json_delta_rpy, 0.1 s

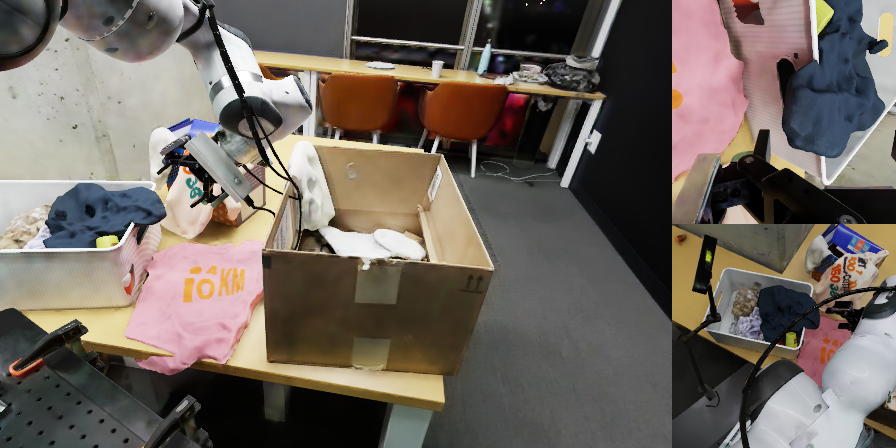R 635 224 230, -37 68 -64, -30 56 77, 88. Camera 178 -442 627, 73 43 -53, 54 -84 6

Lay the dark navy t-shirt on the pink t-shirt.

{"arm": {"position": {"x": -5.9, "y": 8.9, "z": -9.1}}}
